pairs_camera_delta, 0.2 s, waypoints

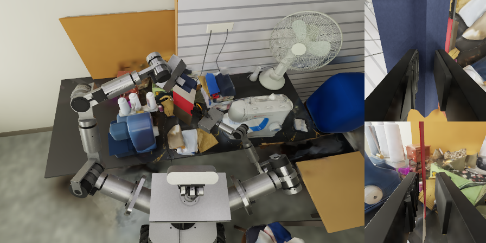R 73 -64 1167, -77 -47 43, 62 -68 38, 18. L -14 -193 940, 28 7 96, -56 82 10, 17. Camera 1233, 2 -48 -88

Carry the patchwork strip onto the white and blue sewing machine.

R: position x=-4 y=-3 z=+1 rotation rx=-0.1 ry=+0.1 rz=-0.2 grip=-10 | L: position x=+0 y=+0 z=+0 grip=-17
